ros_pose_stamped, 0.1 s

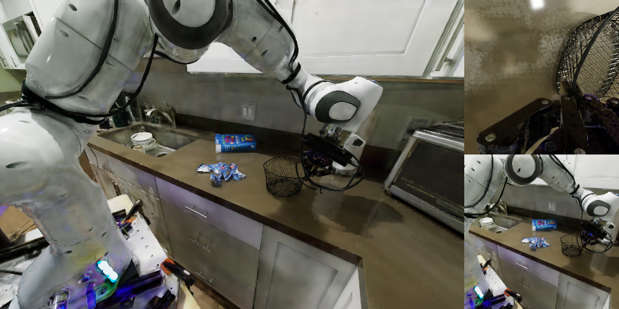R 621 -247 95, -6 26 -96, -5 96 26, 4. Camera 49 -421 448, 63 63 -45, 71 -70 1
pose: {position: {x: 0.6214, y: -0.2472, z: 0.0951}, orientation: {x: 0.029, y: -0.991, z: -0.131, w: 0.026}}
gripper: {position: 0.0044}

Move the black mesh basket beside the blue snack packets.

pose: {position: {x: 0.6285, y: -0.2403, z: 0.0893}, orientation: {x: 0.036, y: -0.988, z: -0.149, w: 0.009}}
gripper: {position: 0.0000}
